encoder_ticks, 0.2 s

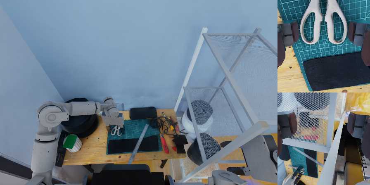R joints 125 64 78 95 -28 100 79, 172 -503 416, 27 1 -96, -96 -1 -27, 101. L joints -43 99 -145 86 37 62 -60, 503 143 20, 0 0 -100, -15 -99 0, 102. Camera -45 -36 1195, 64 -1 -77, -1 -100 1
3470,2775,2938,3127,1731,3181,2950,101,1561,3176,401,3023,2469,2759,1364,102

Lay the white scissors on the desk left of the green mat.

3467,2776,2939,3124,1733,3180,2951,101,1566,3173,402,3026,2471,2754,1366,102
